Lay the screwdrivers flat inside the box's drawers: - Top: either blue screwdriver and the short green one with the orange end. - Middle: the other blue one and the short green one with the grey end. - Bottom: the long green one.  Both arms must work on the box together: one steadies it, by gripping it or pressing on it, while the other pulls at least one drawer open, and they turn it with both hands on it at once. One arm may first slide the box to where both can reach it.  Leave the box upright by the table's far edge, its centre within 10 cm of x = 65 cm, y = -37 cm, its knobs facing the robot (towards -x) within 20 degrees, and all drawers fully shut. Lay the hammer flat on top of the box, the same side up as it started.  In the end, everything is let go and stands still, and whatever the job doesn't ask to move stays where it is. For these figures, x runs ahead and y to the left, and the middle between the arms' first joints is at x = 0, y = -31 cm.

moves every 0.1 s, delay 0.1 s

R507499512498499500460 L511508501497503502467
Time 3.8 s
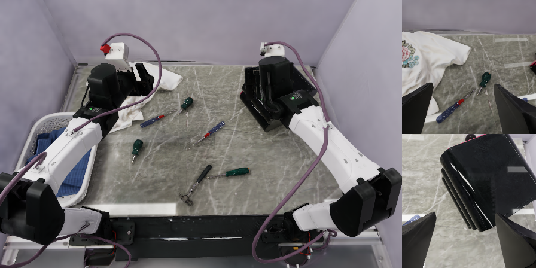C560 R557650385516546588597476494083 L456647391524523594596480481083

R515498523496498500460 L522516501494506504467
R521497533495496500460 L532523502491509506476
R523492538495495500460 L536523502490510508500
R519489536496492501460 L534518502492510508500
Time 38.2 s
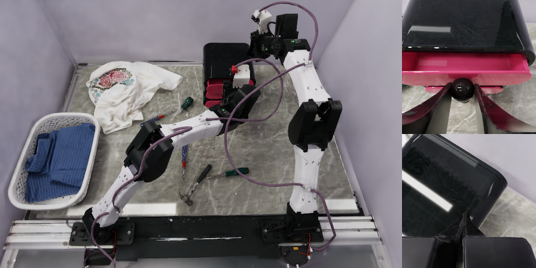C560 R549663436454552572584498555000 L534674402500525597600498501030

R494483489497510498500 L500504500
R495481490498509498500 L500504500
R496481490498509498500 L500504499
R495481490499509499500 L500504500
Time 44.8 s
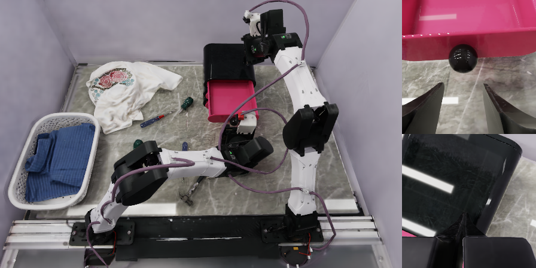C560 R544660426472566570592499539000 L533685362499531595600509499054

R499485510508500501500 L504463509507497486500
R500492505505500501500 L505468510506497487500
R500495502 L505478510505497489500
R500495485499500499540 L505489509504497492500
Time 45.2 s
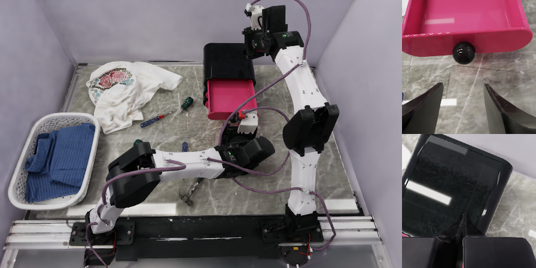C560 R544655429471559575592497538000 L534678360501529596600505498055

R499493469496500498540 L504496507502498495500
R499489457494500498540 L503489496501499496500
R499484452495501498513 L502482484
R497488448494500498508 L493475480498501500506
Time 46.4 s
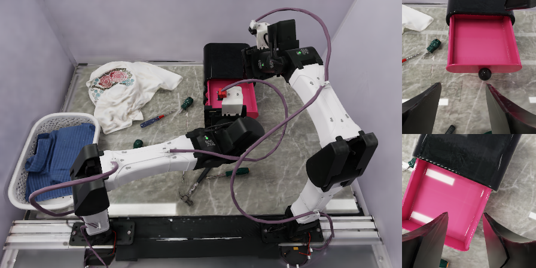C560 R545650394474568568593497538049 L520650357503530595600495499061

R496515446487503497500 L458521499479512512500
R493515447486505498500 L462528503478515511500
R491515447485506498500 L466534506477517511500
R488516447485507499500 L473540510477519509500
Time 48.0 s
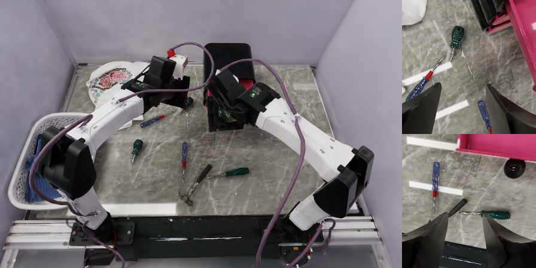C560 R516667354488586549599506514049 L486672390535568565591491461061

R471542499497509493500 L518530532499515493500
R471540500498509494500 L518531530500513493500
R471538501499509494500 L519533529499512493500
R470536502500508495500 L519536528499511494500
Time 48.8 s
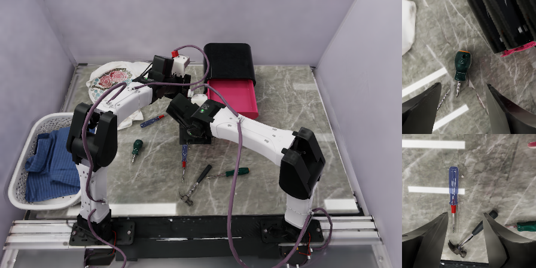C560 R497686353496588548600502505049 L489689408544566560587486452061

R490519501501504495500 L514520509500508495500
R493517500501504495500 L513513504500507496500
R495516499501503495500 L512508501499507496500
R494517498501503495500 L512507499499507496500
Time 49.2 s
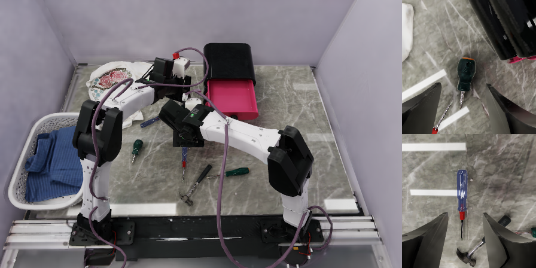C560 R492691354497587549600502501049 L489693412546565560585485450061

R494518497500502494500 L511509498498506496500
R496518497500502494500 L510512497498506497500
R497516498500502494500 L508512497497505498500
R498516498500502494500 L506509497498504498500
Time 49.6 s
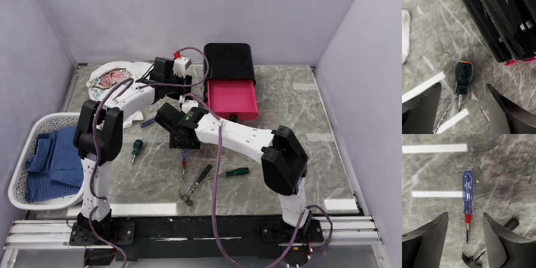C560 R490693354498587549600503500049 L491694412549564559584483448061

R498516498500502493500 L503504498
R499514497500501493500 L502498499
R501512497500501493500 L500497500
R504510496500500494500 L499498500
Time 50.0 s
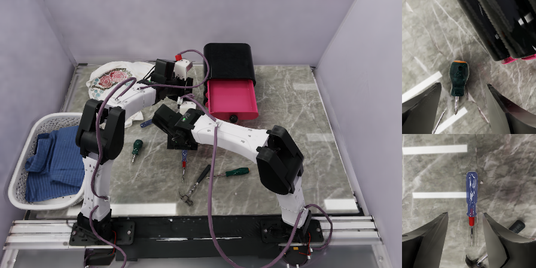C560 R488695354498587550600503499049 L492696411552564556582481445061

R505509497500501494500 L499498500
R505510497500501494500 L499498500
R506510497500501493500
R506510496499500493500 L499498500
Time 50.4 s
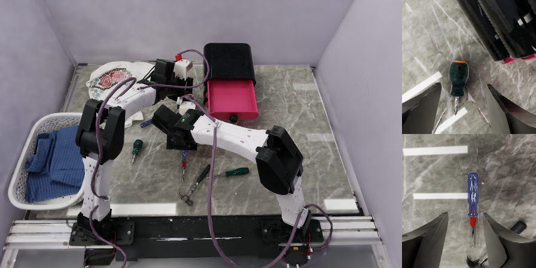C560 R488695354499586551600502499049 L492696411553564556582481445061

R506508496499500494500 L499499500
R505504497499500496500
R504500499
R502498500
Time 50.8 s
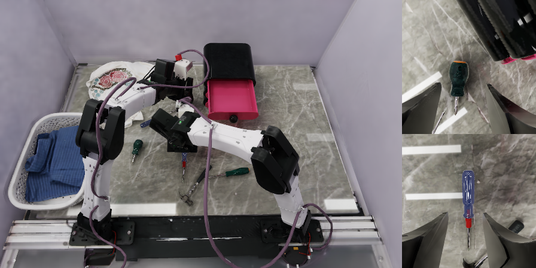C560 R489698353503587550600497499049 L492696411553564556582481445061

hold
hold
hold
hold
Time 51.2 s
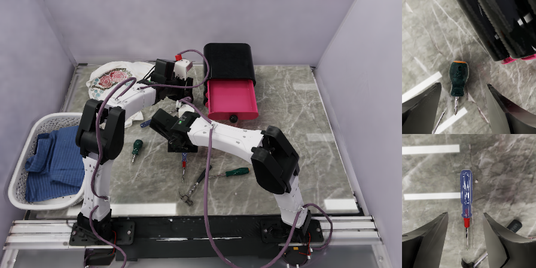C560 R489698353504587550600496499049 L492696411552564556582481445061

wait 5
R499509503 L502508502503501498500
R499519505 L505516505506502496500
R499528507 L507524508509504494500
R502539507 L509527511511505493500
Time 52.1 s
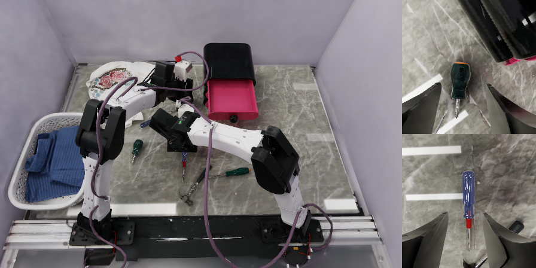C560 R488698353502586551600498499049 L492698412553562558582482445061

R504540505 L509524511509505494500
R504535504 L508526508505504496500
R503527504 L507525504501504498500
R502523503 L507524501500503498500
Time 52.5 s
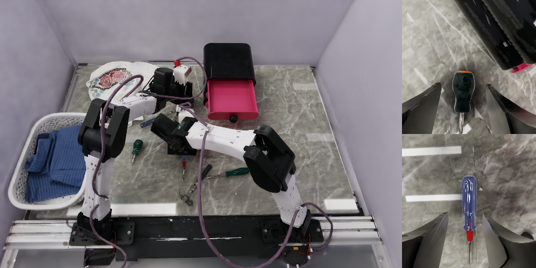C560 R488706354503586551600498498049 L493702415556553563580483442061

R504524501 L506525499499503499500
R505526501498499498500 L505528498498503499500
R507524500498499497500 L504527497497503500500
R506520500498499497500 L504525495496503500500
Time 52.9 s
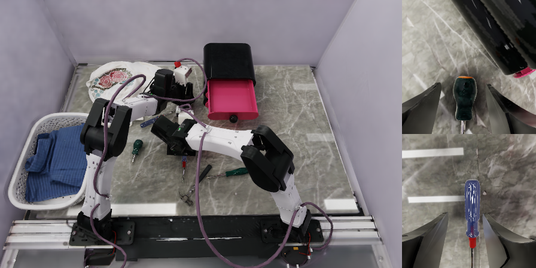C560 R487708355502586552600500498049 L494704416557551564580484442061

R507517499498499497491 L504522495496503500492
R507515499498499497491 L504520495496503500492
R507515499498499497483 L504520495496503500486
R507515499498499497489 L504521494496503500492
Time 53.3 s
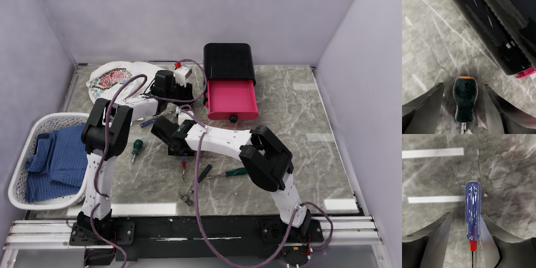C560 R487709355502586552600500498040 L494705416558551564579484442053

R507514499498499497462 L503519495496502500460
R505510499498499498469 L502513496498502500460
R502504499499499500481 L502505498499501500463
R502503499499499500482 L501504498499500500465
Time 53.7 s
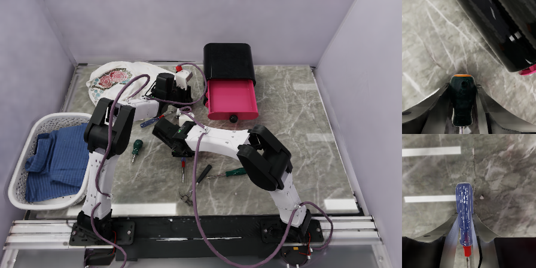C560 R488712355503586551600497499019 L495709415559552562578482440035

R502489496499500500482 L497493494499500501465
R502476493 L494482491499500501465
R502462494 L490472488499500500490
R502448495499502501490 L487461487498500499490
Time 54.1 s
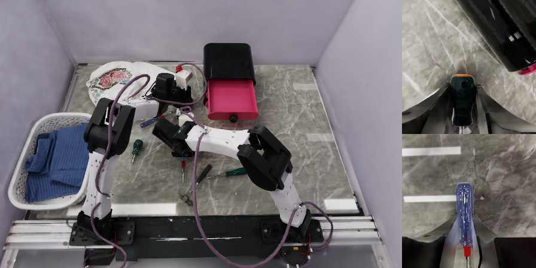C560 R489712355504586550600496499019 L495709415559553561578482440035

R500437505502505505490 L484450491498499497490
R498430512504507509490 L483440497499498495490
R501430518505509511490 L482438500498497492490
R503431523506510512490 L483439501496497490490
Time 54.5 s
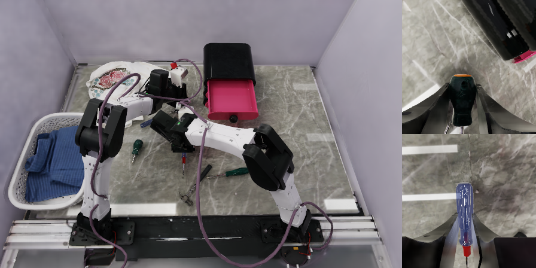C560 R489703357505587550600496497019 L490702412559555559578479442035

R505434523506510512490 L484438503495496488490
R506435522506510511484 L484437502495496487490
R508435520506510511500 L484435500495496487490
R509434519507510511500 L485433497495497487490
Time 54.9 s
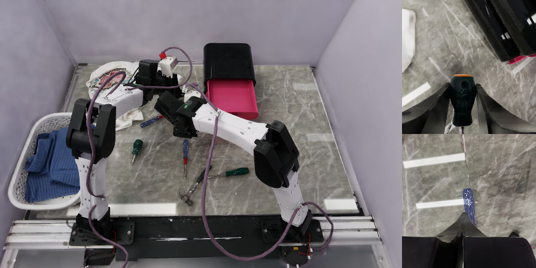C560 R491689366503584553599504488000 L483692414561553558579467447035

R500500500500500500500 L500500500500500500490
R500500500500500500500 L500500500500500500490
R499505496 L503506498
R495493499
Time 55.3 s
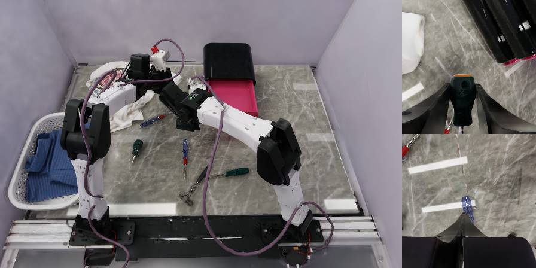C560 R494689369505585553599504484000 L481690415562553558578464449035

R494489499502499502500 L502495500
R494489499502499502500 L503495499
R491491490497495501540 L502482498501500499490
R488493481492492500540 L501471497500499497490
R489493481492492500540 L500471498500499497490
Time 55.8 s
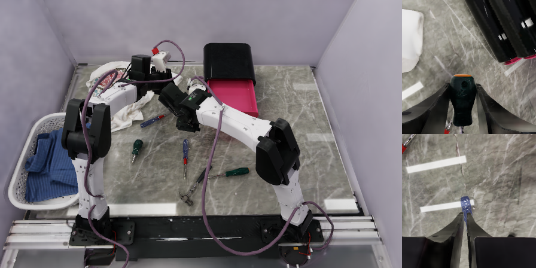C560 R493688368505585552599503486037 L480690415562553558578463450035

R489499476490491499513 L501461497501499495490
R492504474489491498508 L503452498503499494490
R491505474489491498500 L503448497503499494490
R492503478491492499500 L503448498504500494490
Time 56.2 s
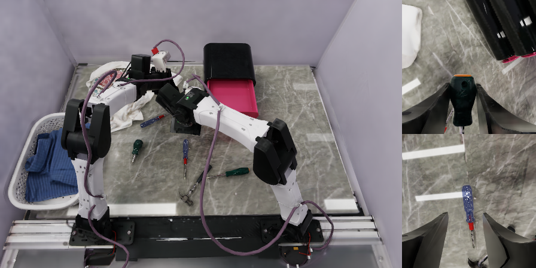C560 R491690363503590545600501492049 L481688414562554557578461451035

R492502481493493500500 L502454499504500495490
R493501484494494501500 L502463498503500496490
R494502486495495500500 L501470497502500497490
R495505486495496500500 L500472498502500497490
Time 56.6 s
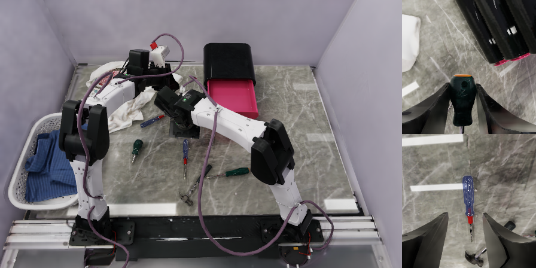C560 R490692361501591541600500496049 L481683414563552557577460451035

R495507486495496499500 L501471498503500497490
R496508485495496499500 L501470499504500497490
R497509485495496499500 L501472500504500497490
R497507487496497499500 L500477500503500497490
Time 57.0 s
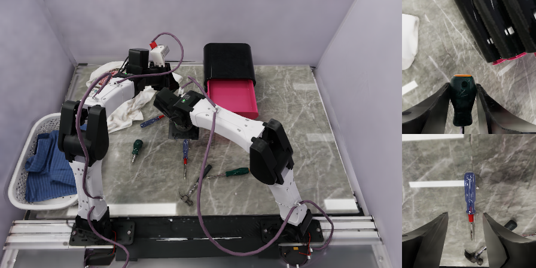C560 R490693359501592538600500499049 L481681413564552557577460451035

R497504489497497500500 L500489501
R496501491498498500500 L499502500
R496501491498498500500 L498510500
R496499492 L498510500
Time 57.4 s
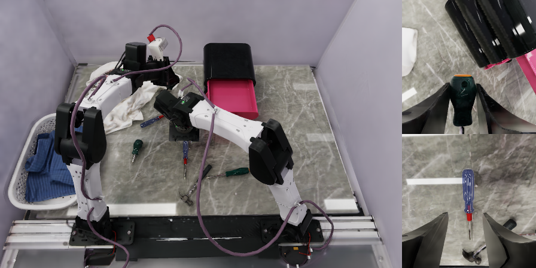C560 R490695358501593537600499500049 L482674413566547559576459449035

R496499492 L498510500
R497499493 L498510500
R498499495 L499509500
R500499497 L500509500
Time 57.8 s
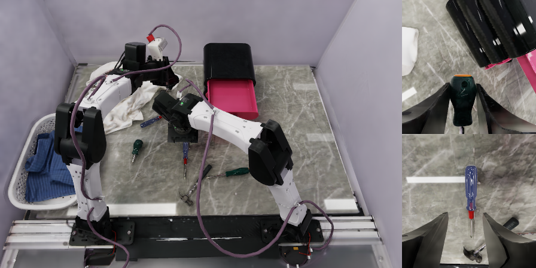C560 R489695356500593536600500501049 L481674414565548559576459449035

L500509500
L500509500
L500509500
L500508500
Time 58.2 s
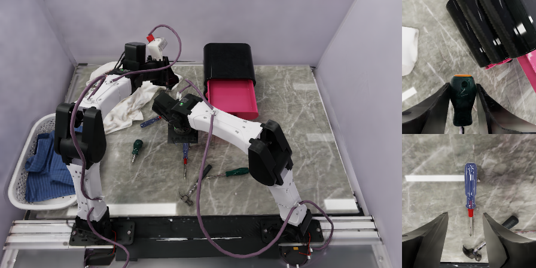C560 R489695356501594535600499501049 L481674414565548559576459449035

R499499502 L500507500
R499499502 L500504499
R499498502 L500502499
R499498502
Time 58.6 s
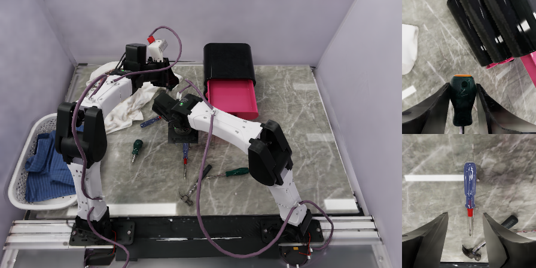C560 R489695356501594535600499501049 L481676414565549558576459450035

R499498502
hold
hold
hold
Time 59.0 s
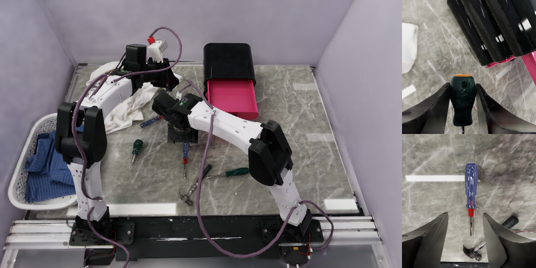C560 R489695356500594535600499501049 L481676413565549558576459450035

hold
R501513503505500500500
R503527505509501499500
R505539506514501499500
R504538508518501499500
R496520512517500503500
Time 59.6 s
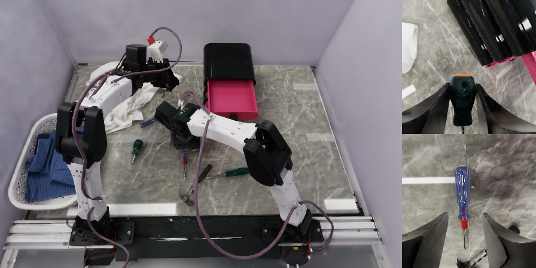C560 R492706355505593537600494501049 L481676413565549558576459450035

R491502516515500506500
R490493517512501506500
R495496513510501504500
R500501509507501502500
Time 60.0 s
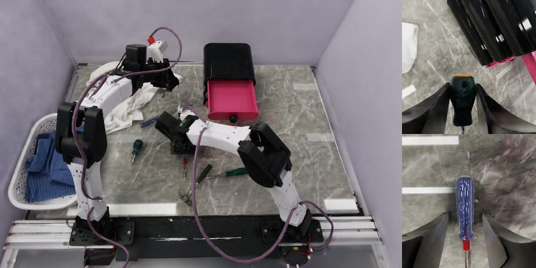C560 R490712357502589545600497501049 L481676413565549558576459450035

R503505506505500501500
R503503505505500500500
R503501504504500500500
R504500504504500499491
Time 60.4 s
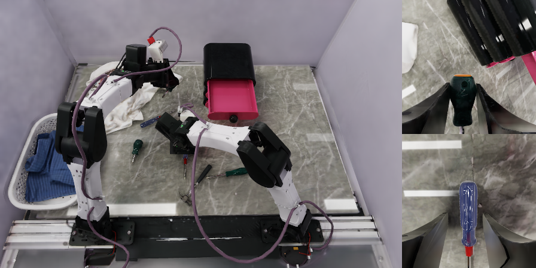C560 R489713358501588547600498501049 L481676413565549558576459450035

R505500503503500499491
R506501502503500498493
R506501502503500498500
R506500502503500498500
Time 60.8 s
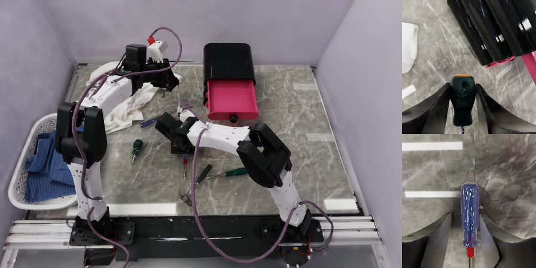C560 R489713358501588548600499501041 L481676413565549558576459450035

R505500501
R505500500501500499490
R504501499500500499490
R502500499499500499493
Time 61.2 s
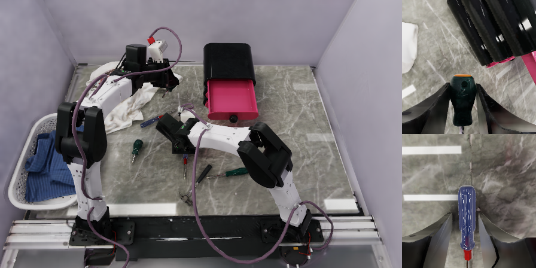C560 R490713359502586550600497501034 L481676413565549558576459450035

hold
hold
hold
R499500499499500500469
R499500499499500501469
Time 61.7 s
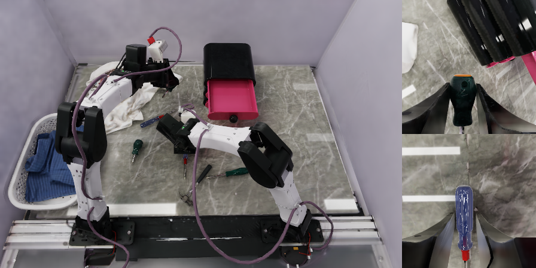C560 R491713359503586551600497501019 L481676413565549558576459450035

R498500499499500501481
R498500499499500501482
R498500499499500501482
R498500499499500501482
R498487496
R499473494
R499460496500501502490
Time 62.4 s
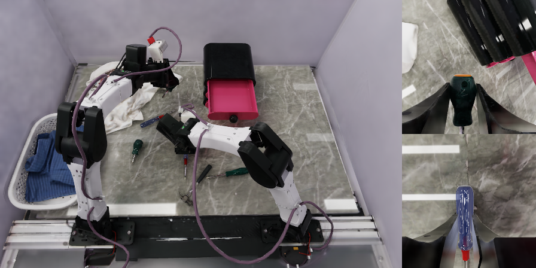C560 R491713358503587549600496501019 L481676413565549558576459450035

R497448499503502503490
R496440507505505506490
R497436514507507508490
R501439520508508509490
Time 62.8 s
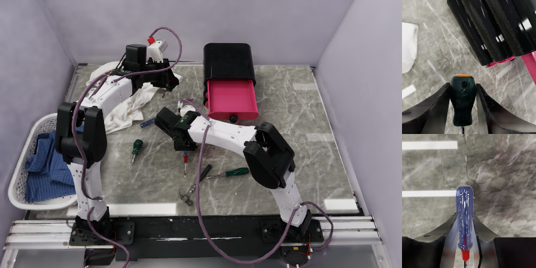C560 R491704358503588548600496501019 L481676413565549558576459450035

R506444524508510509490
R510447527508511509490
R510445529508511509490
R510443527509511509490
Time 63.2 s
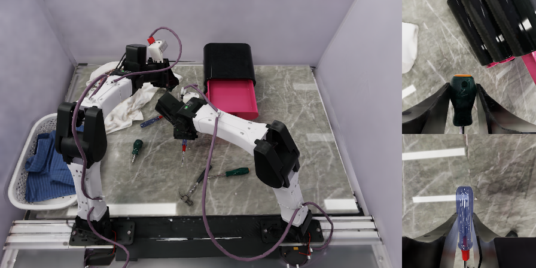C560 R491692364502586550600502494019 L481676413565549558576459450035

R511441525509511510490
R514443524509511509490
R517443523509511509490
R519443524509512509490
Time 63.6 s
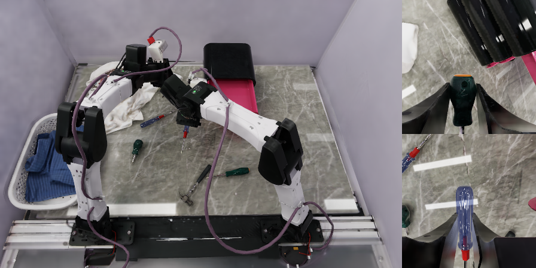C560 R494681371501585553599509485019 L481676414565549558576459450035

R522444523509512509490
R525446523509513508490
R528449523509514508490
R532452523508515507490
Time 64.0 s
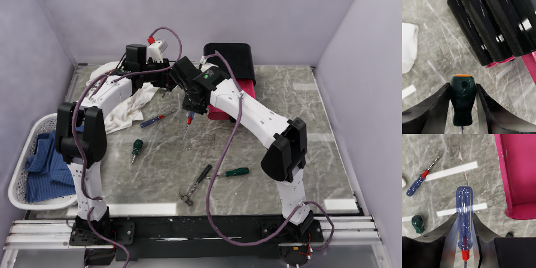C560 R499670378501583556596515476019 L481676414565549558576459450035

R535456523507516507490
R538461523506516506490
R539467523505517505490
R540476522503517503490
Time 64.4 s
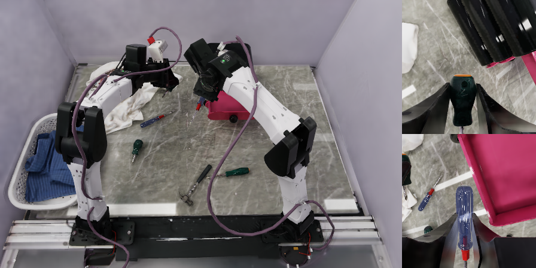C560 R509661385505581558591521463019 L481676414565549558576459450035

R540483521502517503490
R540495521500517501490
R541506520497517500490
R537510519497516499490
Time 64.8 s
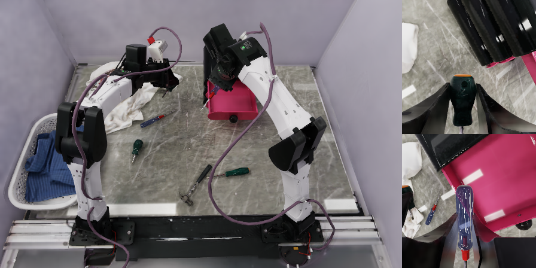C560 R523656392513582556582523448019 L481676414565549558576459450035

R532509517497515500490
R526506513498512500490
R516501510500509500490
R513501508501507500490
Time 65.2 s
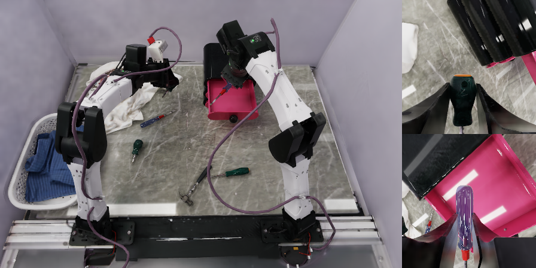C560 R532659395520584550576519438019 L481676414565549558576459450035

R511501507501507500490
R512502508501507500490
R512503508501506500490
R512503509501506500490
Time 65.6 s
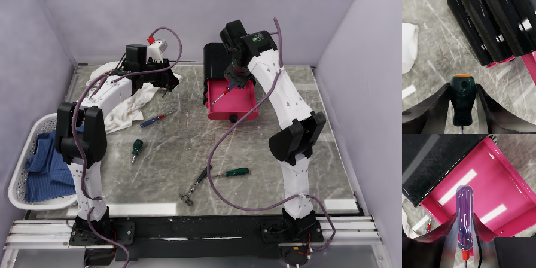C560 R536660396522585547573518434019 L481676414565549558576459450035

R511502509501506500490
R510503508501506500490
R508502508501505500490
R506501506501504500490
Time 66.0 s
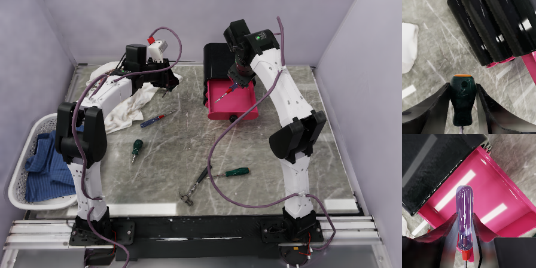C560 R538661397524586545571517431019 L481676414565549558576459450035

R504499506502503500490
R502499505502503500490
R501498505503502500490
R501498505503502500490
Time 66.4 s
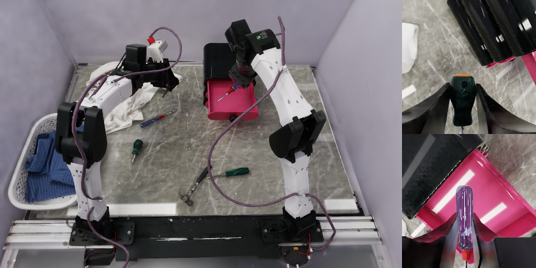C560 R539662397524586544570516430019 L481676414565549558576459450035

R501498506503502500490
R501498506503502500490
R501498506503502500490
R501498505503502500490
